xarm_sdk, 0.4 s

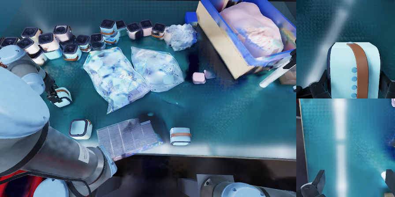R 379 -479 333, 0 0 -100, 100 0 0, 88. L 432 484 68, -1 0 -100, 90 44 -1, 71. Camera 78 -3 766, 45 2 -89, 3 -100 -1
right.set_servo_cartesian([379.0, -479.1, 333.3, 179.8, 0.0, 90.1])
right.set_gripper_position(850)
left.set_servo_cartesian([432.2, 483.7, 67.7, -179.7, 0.0, 116.3])
left.set_gripper_position(690)

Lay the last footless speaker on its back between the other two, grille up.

right.set_servo_cartesian([379.0, -479.1, 333.4, 179.7, 0.0, 90.1])
left.set_servo_cartesian([430.2, 468.7, 118.3, -173.9, 1.5, 115.3])
left.set_gripper_position(436)
